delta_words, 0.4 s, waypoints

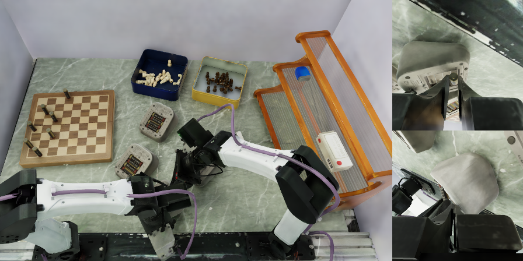R -30 886 328, -57 81 -12, 82 57 -10, 0. L -81 905 262, 9 100 2, -86 9 -50, 13. Camera 968, 4 86 51, 100 -5 0

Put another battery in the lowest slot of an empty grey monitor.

R right 22 down 20 near 2 tipright 3 L right 1 down 5 tipaway 0 close 13
